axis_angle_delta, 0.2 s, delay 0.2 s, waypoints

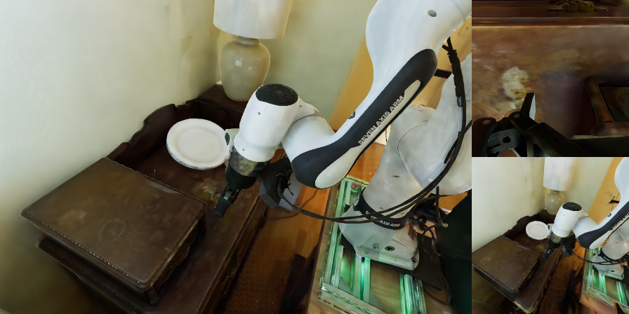R 376 192 110, 20 0 -98, -1 100 0, 89. Camera 225 557 604, 28 -71 -64, -89 -44 9

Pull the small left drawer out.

position: -1.4 4.0 -0.9; rotation: -0.03 0.97 -0.24 1.0
